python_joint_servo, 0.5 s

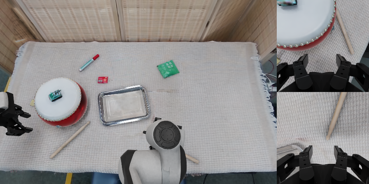R joints 151 15 -112 -163 36 163 58, 341 -64 99, 16 4 -99, -98 13 -15, 47. L joints 5 -3 32 -144 -17 132 66, 356 470 142, 2 -28 -96, -88 -46 12, 61. Camera 210 -13 871, 39 3 -92, 6 -100 -1
right.servo_j([2.631, 0.263, -1.956, -2.854, 0.623, 2.847, 1.007])
right.gripper.move(0.047)
left.servo_j([0.087, -0.047, 0.566, -2.518, -0.294, 2.296, 1.154])
left.gripper.move(0.061)

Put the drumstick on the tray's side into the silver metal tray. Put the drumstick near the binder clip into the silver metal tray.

right.servo_j([2.662, 0.451, -2.067, -2.932, 0.831, 2.626, 0.905])
right.gripper.move(0.050)
left.servo_j([0.130, -0.270, 0.411, -2.838, -0.012, 2.536, 0.622])
left.gripper.move(0.052)
